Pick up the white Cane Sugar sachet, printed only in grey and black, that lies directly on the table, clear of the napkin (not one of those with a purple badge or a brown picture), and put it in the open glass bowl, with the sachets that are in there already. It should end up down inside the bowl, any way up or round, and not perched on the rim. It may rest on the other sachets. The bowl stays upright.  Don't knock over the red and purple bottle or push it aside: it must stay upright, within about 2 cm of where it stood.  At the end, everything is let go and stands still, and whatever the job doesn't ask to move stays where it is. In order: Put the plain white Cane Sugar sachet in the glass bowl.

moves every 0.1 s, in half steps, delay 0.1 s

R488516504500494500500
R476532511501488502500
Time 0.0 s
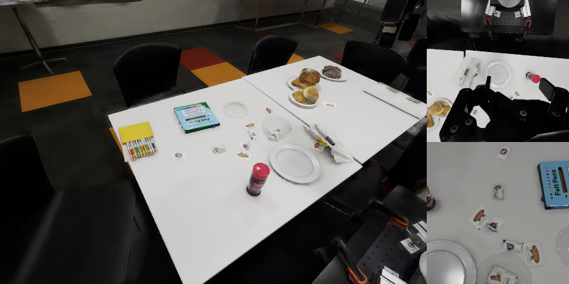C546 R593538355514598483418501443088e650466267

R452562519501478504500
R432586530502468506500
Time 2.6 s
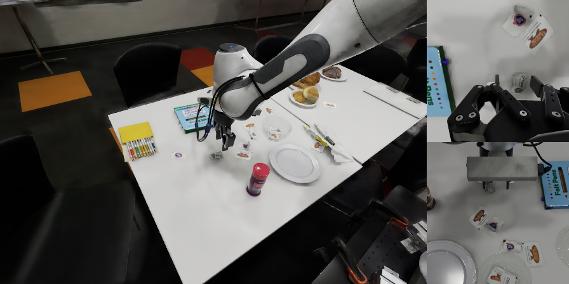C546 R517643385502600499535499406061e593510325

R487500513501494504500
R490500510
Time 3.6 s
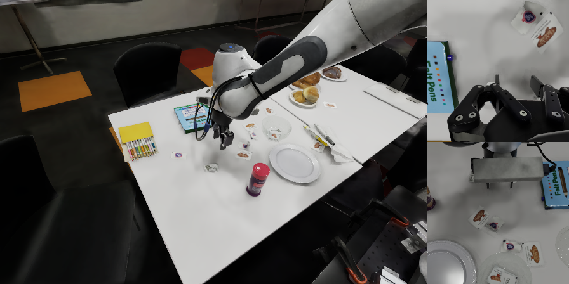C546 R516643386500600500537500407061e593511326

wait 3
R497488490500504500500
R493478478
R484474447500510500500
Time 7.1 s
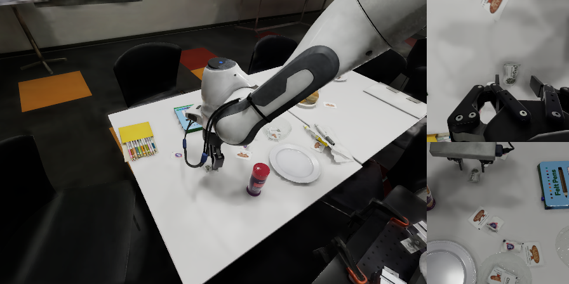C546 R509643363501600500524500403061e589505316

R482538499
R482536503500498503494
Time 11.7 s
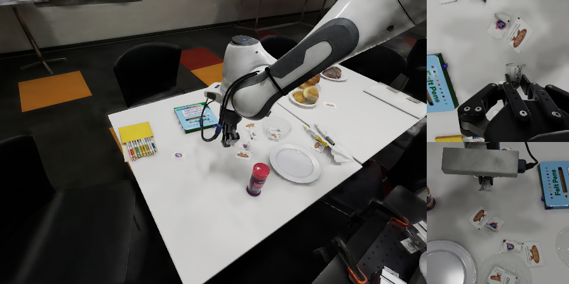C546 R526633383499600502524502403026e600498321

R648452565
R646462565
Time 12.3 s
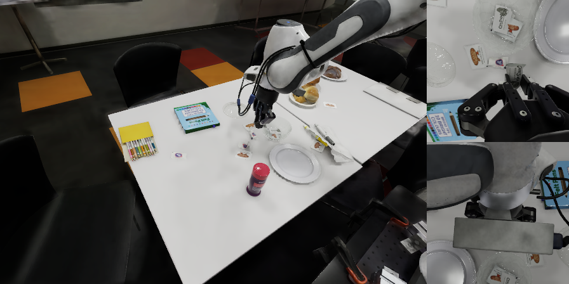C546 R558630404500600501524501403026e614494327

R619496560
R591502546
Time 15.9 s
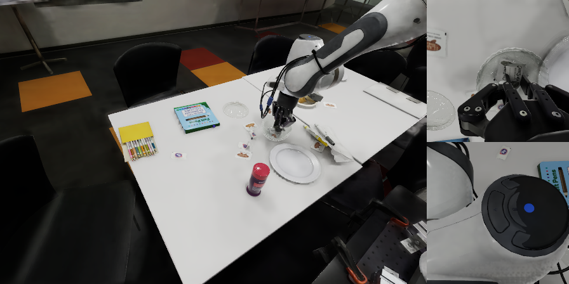C546 R577642410500600497526497404026e619499335

R497516512507504500519
R497514512507504500511
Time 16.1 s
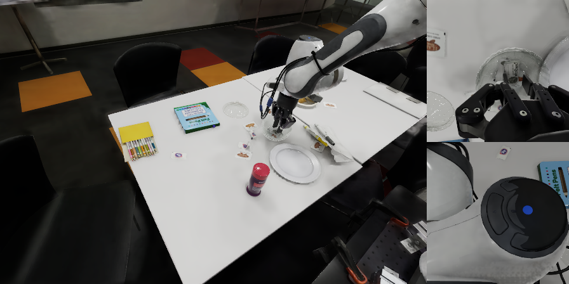C546 R577642410500600497526497403043e619500335

R497514512507502500500
R497514512507502500500
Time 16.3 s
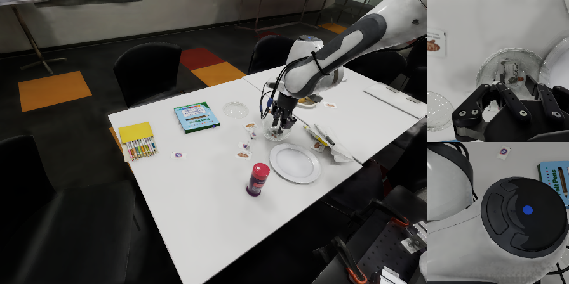C546 R577642410500600497526497403045e619500335

R497514510506502498500
R500512507
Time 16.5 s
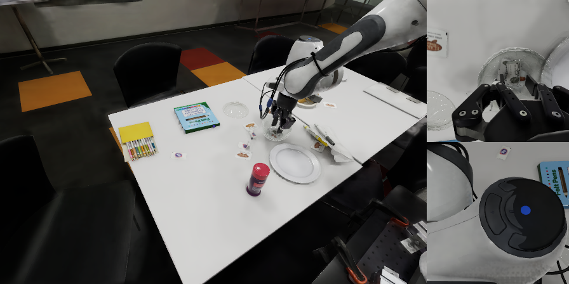C546 R576643411500600499525499403045e619500335

R501508504
R501502504
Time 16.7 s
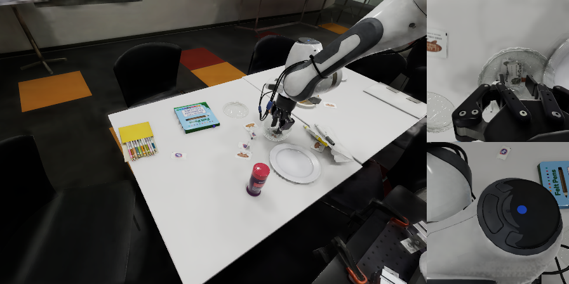C546 R576644411500600500525500403045e618501335

R501498504
R501496504
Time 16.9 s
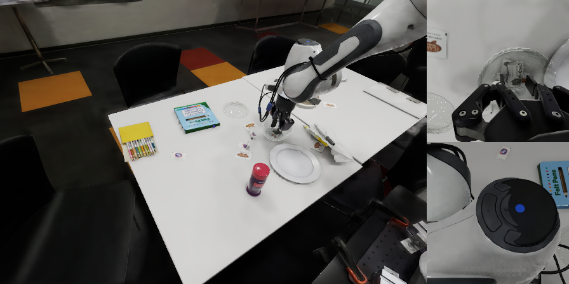C546 R576644411501600500525500403045e618501335

R501480502
R500462500
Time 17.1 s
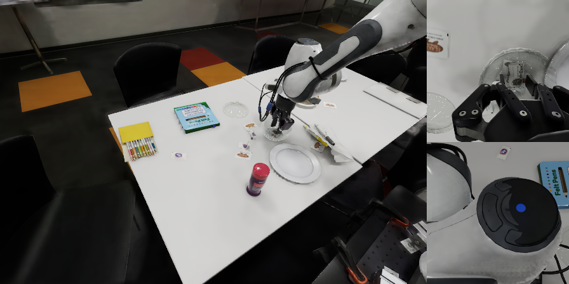C546 R576644412501600500525500403045e618501335

R502424496498500501508
R504388492497500500508
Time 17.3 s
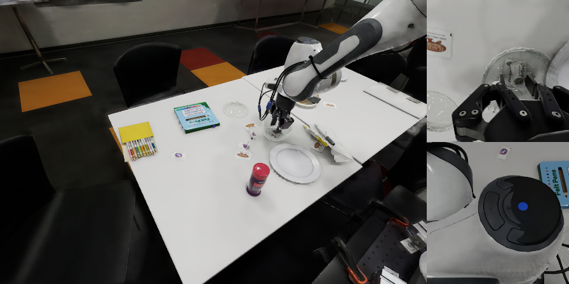C546 R576642413500600502525502403047e618500334

R506358485496500501525
R507340477494500499519
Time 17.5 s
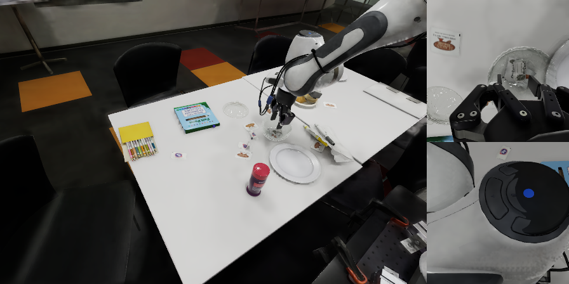C546 R575634415500600503525503403056e619496332

R508358468493500500532
R509384463491500502522
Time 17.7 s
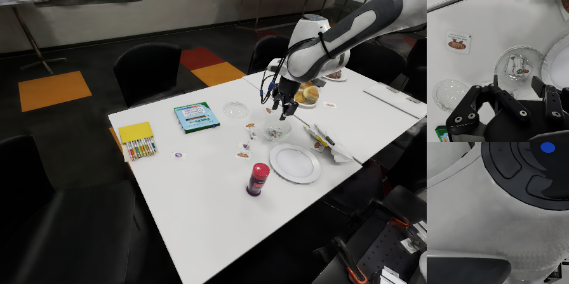C546 R575623416501600504525503403075e621492328

R511430459491500502513
R510466460491500502500
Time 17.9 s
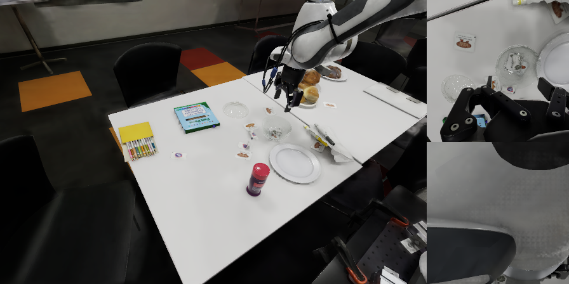C546 R575616416501600504525504403088e622488325

R508488461490500503500
R506494462490500503500
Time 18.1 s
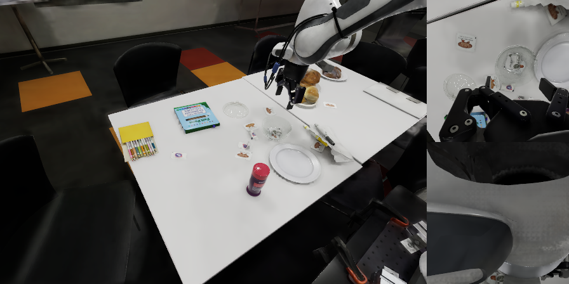C546 R576615415501600504525504403088e622487324

R504492466490500503500
R504490469491500502500
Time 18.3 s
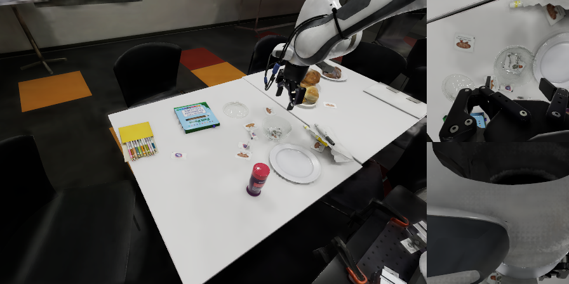C546 R576615414501600503524502403088e623487324

R503488475494498502500
R504488482
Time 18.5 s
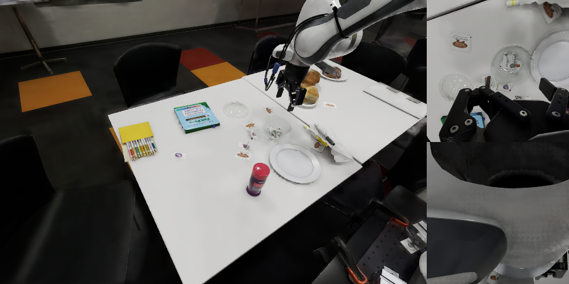C546 R576615413501600501524501403088e623487324

R503492488
R504496495
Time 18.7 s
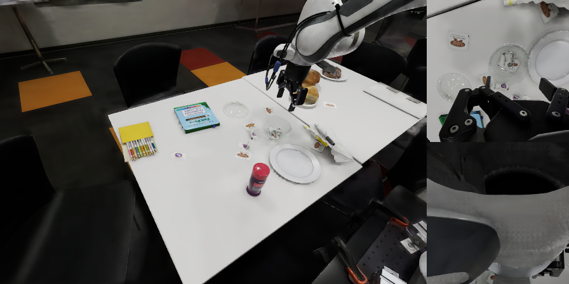C546 R576614411500600500525500403088e624486323

hold
hold
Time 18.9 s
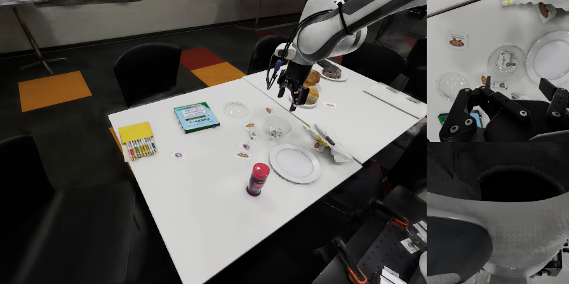C546 R577614411500600500525500403088e624485323

R498504504
R498502504
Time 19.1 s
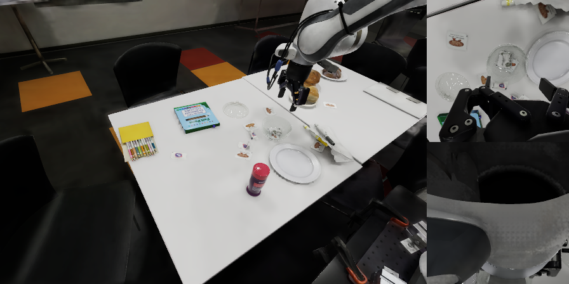C546 R577614411500600500525500403088e624485323

R498502504
R498502504
R498502504
R498502504
R498502504
R498502504
R498502504
R498502504
R498502504
R498502504
R498502504
R498502504
R498502504
R498502504
R498502504
R498502504
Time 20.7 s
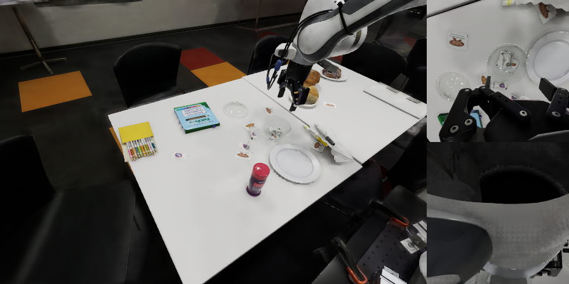C546 R576614411500600500525500403088e624485323

done
